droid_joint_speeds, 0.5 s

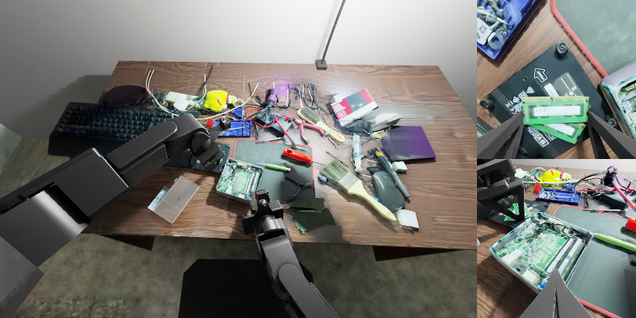R joints 17 1 33 -92 4 -18 8, 420 -3 42, 89 26 -38, 28 -96 -1, 0. L joints 34 -25 -56 74 39 -11 -67, 557 129 26, 15 -14 -98, -76 -65 -2, 68. Torso joints 20. Base. Camera 218 27 603, 49 2 -87, 1 -100 -1

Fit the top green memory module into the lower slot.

[0.00, 0.00, 0.00, 0.00, 0.01, 0.00, 0.01, 1.00, 0.06, -0.05, 0.02, 0.25, 0.08, -0.07, -0.26, 0.43, 0.000, 0.000, 0.000, 0.000]
